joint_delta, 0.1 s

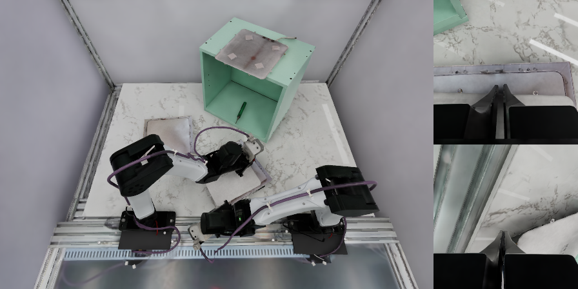R joints 96 100 56 -25 20 -31, 37 39 32, 30 38 -88, 76 46 46, 0. L joints -61 99 40 31 -1 1, 221 -78 62, 45 -77 -46, -87 -50 -1, 6. Camera -162 50 838, 51 1 -86, 2 -100 0

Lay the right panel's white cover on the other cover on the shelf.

R497491493494497496500 L482455435505476483499
